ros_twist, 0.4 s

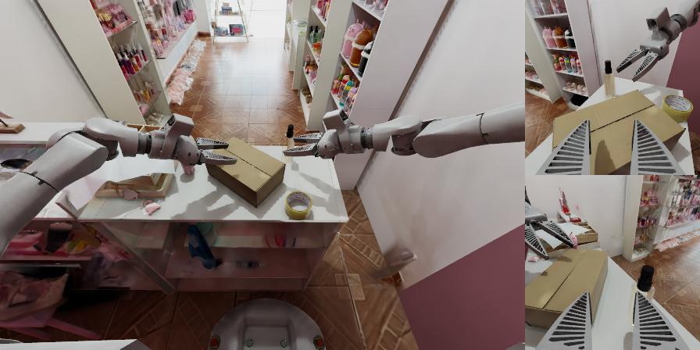R 643 -78 139, 44 75 -49, 86 -50 0, 74. L 591 141 150, 40 -77 -49, -90 -44 -4, 71. Base. Head 0 48. Camera 61 27 624, 67 0 -74, 1 -100 0

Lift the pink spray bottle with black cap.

right_twist: {linear: {x: 0.056, y: -0.170, z: -0.051}, angular: {x: 0.08, y: -0.04, z: -0.25}}
right_gripper: {position: 0.075}
left_twist: {linear: {x: 0.000, y: 0.000, z: 0.000}, angular: {x: 0.00, y: 0.00, z: 0.00}}
left_gripper: {position: 0.072}
cmd_vel: {linear: {x: 0.000, y: 0.000}, angular: {z: -0.004}}
head: {pan: 0.00, tilt: 0.00}
